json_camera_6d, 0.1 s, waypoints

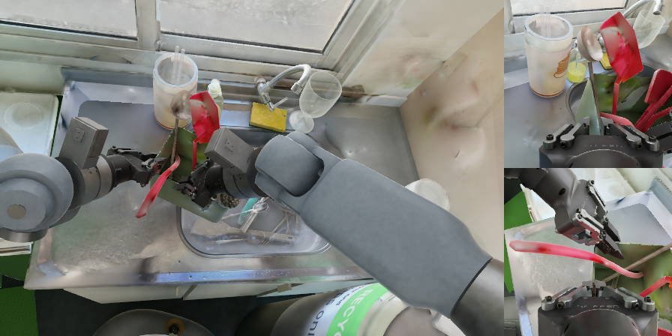R -151 38 686, -70 13 71, 31 -83 46, 4. L -188 -20 704, 30 -16 94, 87 44 -20, 17. Camera 834, 24 -40 -88
{"right": {"position": [-0.151, 0.038, 0.686], "rotation": [-0.649, -0.538, -0.539, 0.309, -0.833, 0.460], "gripper": 0.004}, "left": {"position": [-0.188, -0.020, 0.704], "rotation": [0.385, -0.881, -0.274, 0.874, 0.443, -0.199], "gripper": 0.017}}

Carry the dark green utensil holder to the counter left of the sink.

{"right": {"position": [-0.233, 0.046, 0.690], "rotation": [-0.658, -0.532, -0.533, 0.300, -0.835, 0.462], "gripper": 0.000}, "left": {"position": [-0.273, -0.008, 0.705], "rotation": [0.386, -0.884, -0.264, 0.874, 0.442, -0.202], "gripper": 0.000}}
